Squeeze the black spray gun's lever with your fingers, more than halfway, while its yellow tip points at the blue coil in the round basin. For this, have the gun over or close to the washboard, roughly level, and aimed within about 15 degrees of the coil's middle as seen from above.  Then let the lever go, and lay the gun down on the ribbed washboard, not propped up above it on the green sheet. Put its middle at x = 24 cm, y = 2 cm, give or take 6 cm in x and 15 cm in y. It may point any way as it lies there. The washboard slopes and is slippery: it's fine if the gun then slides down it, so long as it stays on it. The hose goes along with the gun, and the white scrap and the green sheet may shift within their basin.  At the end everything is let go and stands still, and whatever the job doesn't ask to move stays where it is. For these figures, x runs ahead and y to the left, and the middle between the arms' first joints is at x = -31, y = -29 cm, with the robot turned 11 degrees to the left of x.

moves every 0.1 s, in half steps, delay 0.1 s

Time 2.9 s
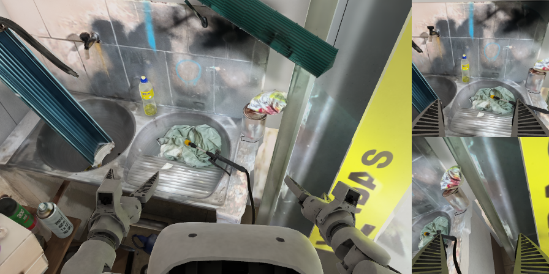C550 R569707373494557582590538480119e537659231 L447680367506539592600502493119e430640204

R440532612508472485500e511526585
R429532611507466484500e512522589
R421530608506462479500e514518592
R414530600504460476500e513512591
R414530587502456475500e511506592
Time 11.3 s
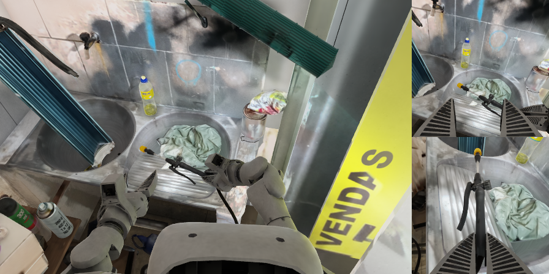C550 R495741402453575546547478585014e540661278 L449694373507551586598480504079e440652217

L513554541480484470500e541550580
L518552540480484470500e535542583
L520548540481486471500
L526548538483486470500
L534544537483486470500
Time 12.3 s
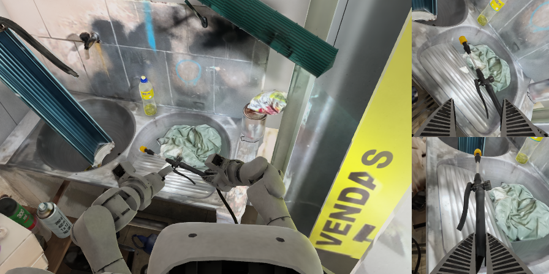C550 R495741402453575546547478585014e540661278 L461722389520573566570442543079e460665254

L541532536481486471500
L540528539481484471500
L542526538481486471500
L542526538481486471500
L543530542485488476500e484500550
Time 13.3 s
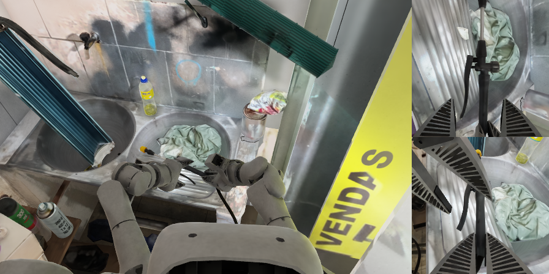C550 R495741402453575546547478585014e540661278 L480740404537577553536436568079e455666277

L508518519e454502510
L492526506
L499520506
L504512507
L503506510e472500507
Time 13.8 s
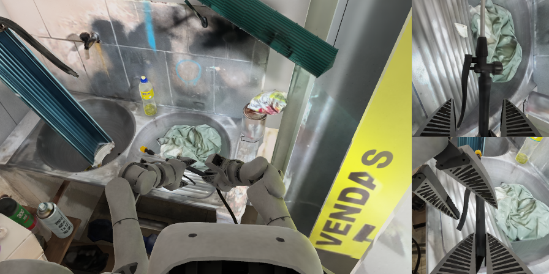C550 R495741402453575546547478585014e540661278 L482744407537577552536436568079e449666279

L503506510e470500507
L491516502
L500512503
L504508505
L501502504e484498506
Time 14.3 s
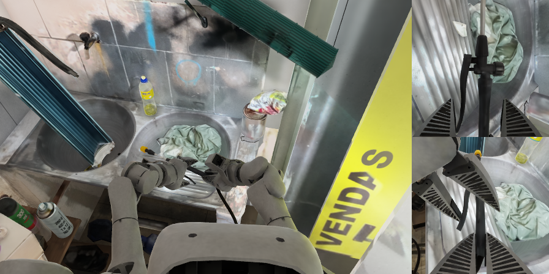C550 R495741402453575546548478585014e540661278 L483746408537577552536436568080e445666281

L500498503e484500503
L490504498
L497504497
hold
hold
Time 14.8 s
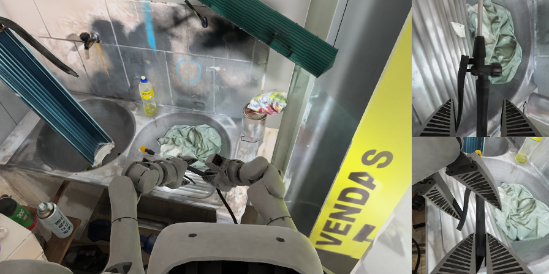C550 R495741402453575546548478585014e540661278 L483745409537576553536436567080e444665281

L499502498497500500460
L500502500500500500460
L501496504502500499460
L500496503500500500476
L498500501500500500485
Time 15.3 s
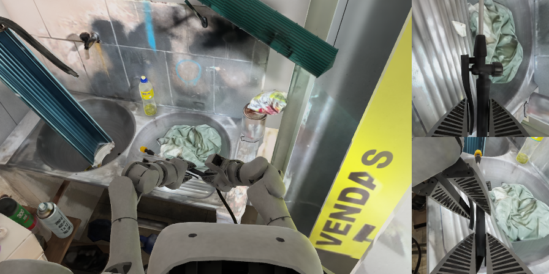C550 R495741401453575546547478585014e540661278 L483746409537576553536436568033e443665281

L500500500500500500486
L500500500500500500486
L500500500500500500486
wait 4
L500498500500500500540
L499498498500500500540
L494488492503502503536
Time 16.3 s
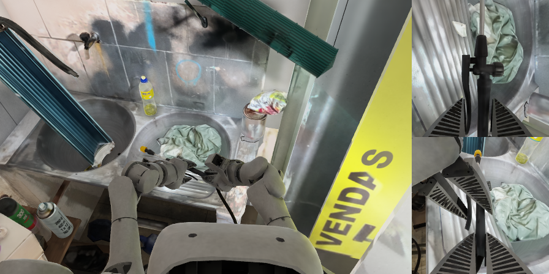C550 R495741402453575547548477585014e540661278 L482746408537577552537436568066e443666280

R499502496 L494476487505504506514
L483462467509508514506
L473448458512510521500e476508437
L459442454515512527500e465506430
L442440455517512530500
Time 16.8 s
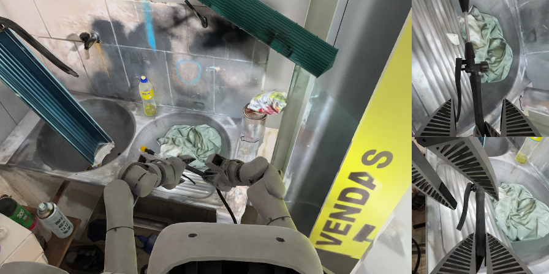C550 R495741402453575546548478585014e540661278 L477733403530576558550436558079e440667270

L444436455519514529500
L446436454517514530500
L447436455518514532500
L450436458517514530500
L471466472510510518500e486494465
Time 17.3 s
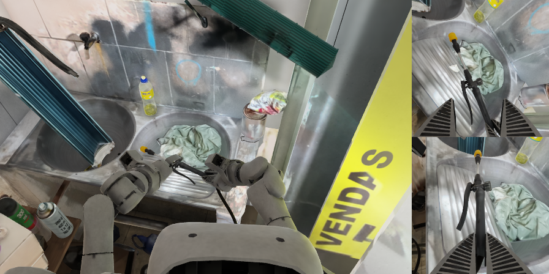C550 R495741402453575546548478585014e540661278 L463714394519571568572443540079e432666257

L490494488502504506500e504500486
L501502494
hold
hold
hold
R493508495493494501490
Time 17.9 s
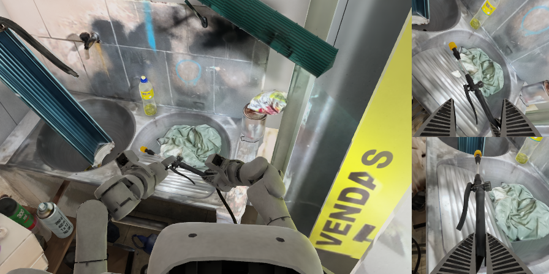C550 R495741402453575546548478585014e540661279 L462713393518571569574444538079e431665253

R488516492487490500490
R489510499487490500490
R487506500488490502490
R490504503493494501490
R490504503493494501490
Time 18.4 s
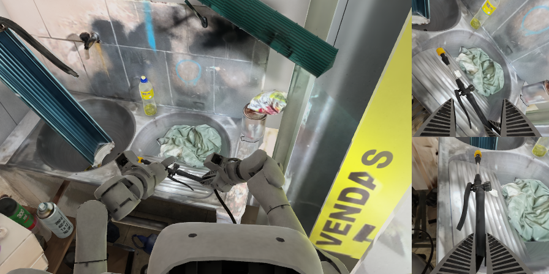C550 R493746399450580534541487590014e541659286 L462713392518571569574444538079e431665253

R489506499493492501490e513488534
R488504502493494501490e513488534
R498506504493496498490
R498504504494496499490
R494502502493496501490
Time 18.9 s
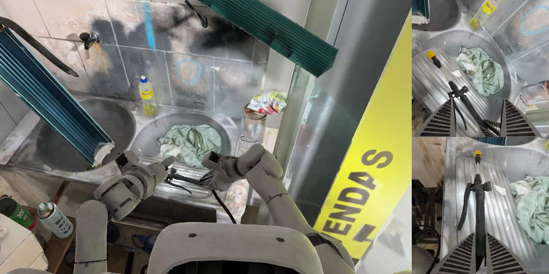C550 R491748397448582525536494593014e542656293 L462713392518571569574444538079e431665253

R494500502496496501490
R491498505
R491500502498498501490
R493502504
R494502505497498500490
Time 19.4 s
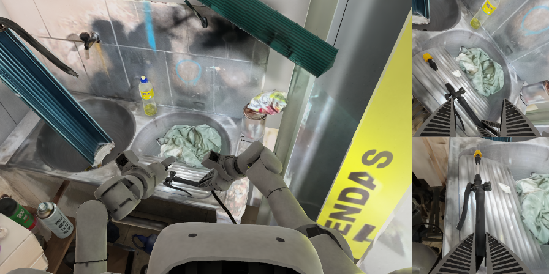C550 R490750397447582522534497594014e542654297 L462713392518571569574444538079e431665253

R494502502e510492518
R494500505498498501490e510494515
R506504508
R501502507498498501490
R498504504
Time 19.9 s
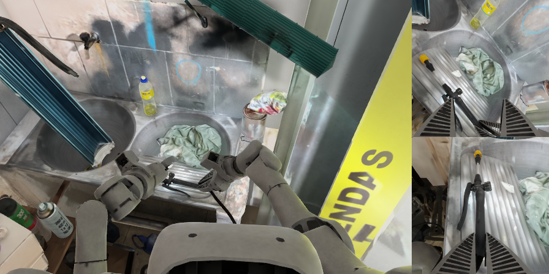C550 R489752396446582519532499595013e543652299 L462713392518571569574444538079e431665253

R498504504497500500490
R500504503
hold
hold
hold
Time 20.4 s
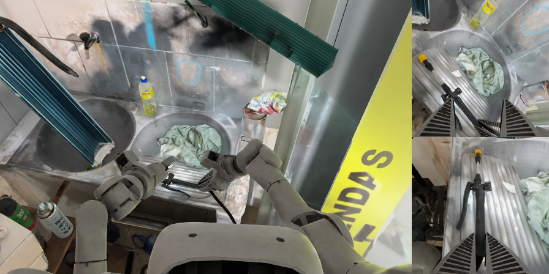C550 R489752396446583518531500595013e543651302 L462713392518571569574444538079e431665253

hold
R498500501500500500534
R498498501500500500534
R503486500500500500525
R507476499500500500505
R519466492
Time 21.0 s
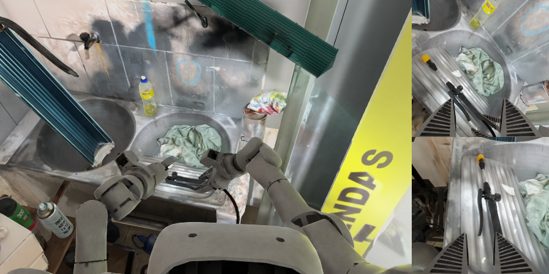C550 R489749397445582518531500595045e544652300 L462713392518571569574444538079e431665253

R529456489
R537440488
R541432484
R541434487e556520482
R538440489e563514492
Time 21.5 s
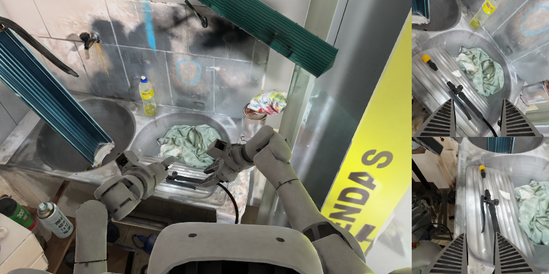C550 R495732394445582517531501595045e550656295 L462713392518571569574444538079e431665253

R531466497
R517488504
hold
hold
hold
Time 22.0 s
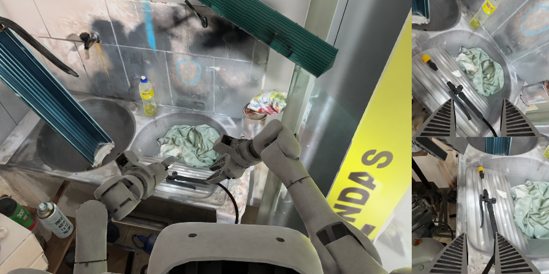C550 R499728393446583518531500595045e556658295 L462713392518571569574444538079e431665253

hold
hold
hold
hold
hold
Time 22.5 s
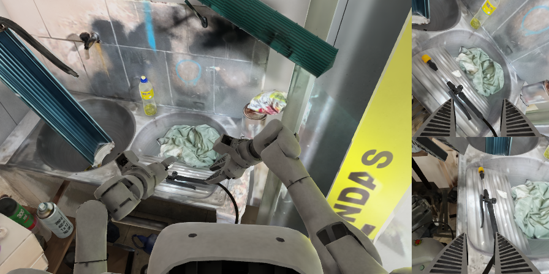C550 R499728393446583517531500595045e556658295 L462713392518571569574444538079e431665253

hold
hold
hold
hold
hold
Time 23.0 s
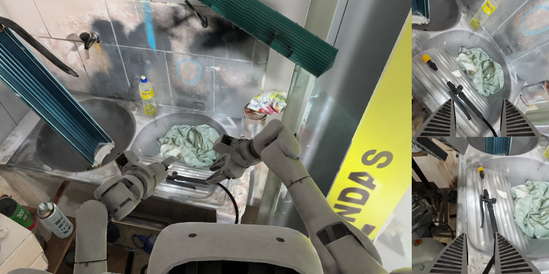C550 R499728393446583517531500595045e556658295 L462713392518571569574444538079e431665253

done
